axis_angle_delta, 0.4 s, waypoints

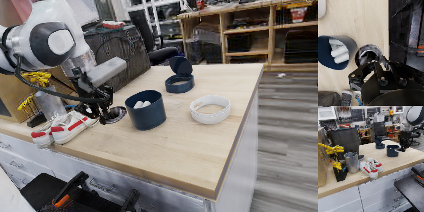R 355 73 118, 8 0 -100, -99 14 -8, 19. Camera -24 -415 431, 72 52 -47, 48 -85 -21

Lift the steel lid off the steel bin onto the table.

position: -0.1 -3.3 -6.0; rotation: -0.18 0.35 0.92 1.2; gripper: 0.0
